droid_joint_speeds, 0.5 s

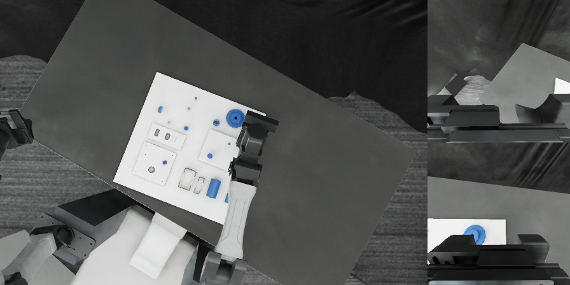R joints 13 136 111 -25 3 4, 567 -128 33, 64 9 -76, 14 -99 0, 28. L joints 36 73 71 -41 0 2, 274 451 221, 60 43 -67, 57 -82 -3, 74. Camera 442 -57 1194, 4 2 -100, 47 -88 0

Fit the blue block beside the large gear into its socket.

[0.00, -0.05, -0.01, 0.01, 0.00, 0.00, 1.00, 0.00, 0.00, 0.00, 0.00, 0.00, 0.00, 0.00]
